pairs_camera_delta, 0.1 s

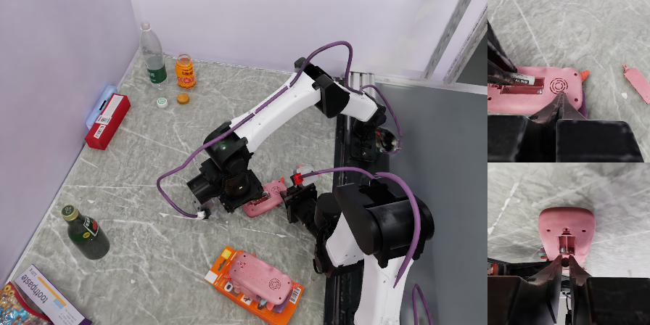R 30 82 929, 16 50 85, -50 -70 51, 10. L 101 78 946, -48 -57 67, 87 -41 28, 0. Camera 850, 1 -59 -81

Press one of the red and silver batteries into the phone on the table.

R: position x=+2 y=+6 z=+2 rotation rx=-0.6 ry=-0.2 rz=+0.7 grip=-10 | L: position x=+0 y=+4 z=+3 rotation rx=-1.5 ry=+0.1 rz=-0.1
